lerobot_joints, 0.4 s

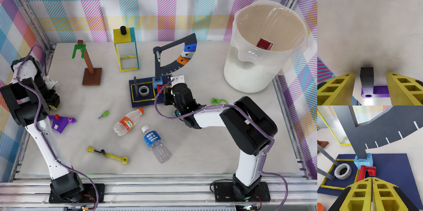R joints 37 106 48 32 14 18, 413 -45 95, 84 33 -43, 29 -94 -16, 0. L joints 24 136 112 -74 -5 33, 378 495 13, -19 2 -98, -15 -99 1, 47. Camera -166 -6 948, 50 1 -87, -1 -100 -1
{"right_j1.pos": 37.3, "right_j2.pos": 105.7, "right_j3.pos": 47.8, "right_j4.pos": 31.9, "right_j5.pos": 14.0, "right_j6.pos": 17.5, "right_grip.pos": 0, "left_j1.pos": 24.3, "left_j2.pos": 136.5, "left_j3.pos": 111.6, "left_j4.pos": -73.6, "left_j5.pos": -5.2, "left_j6.pos": 32.9, "left_grip.pos": 51}

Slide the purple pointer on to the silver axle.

{"right_j1.pos": 37.3, "right_j2.pos": 105.7, "right_j3.pos": 47.8, "right_j4.pos": 31.9, "right_j5.pos": 14.0, "right_j6.pos": 17.5, "right_grip.pos": 0, "left_j1.pos": 24.5, "left_j2.pos": 136.4, "left_j3.pos": 112.0, "left_j4.pos": -73.7, "left_j5.pos": -5.0, "left_j6.pos": 33.2, "left_grip.pos": 51}
